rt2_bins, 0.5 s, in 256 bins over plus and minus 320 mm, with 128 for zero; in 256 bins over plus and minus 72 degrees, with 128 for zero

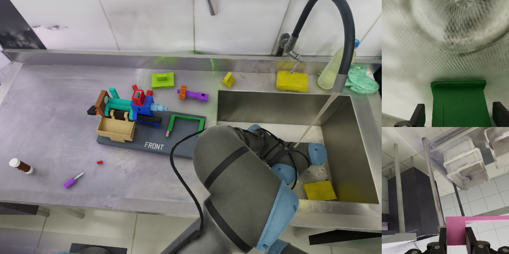R -319 223 318, 21 83 -51, -92 35 19, 25. L 510 -175 34, 32 56 -77, -87 50 0, 78. Camera 73 10 1020, 47 8 -88, 9 -100 -4

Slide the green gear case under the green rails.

0 128 128 128 128 128 128 255 128 129 127 128 128 128 146
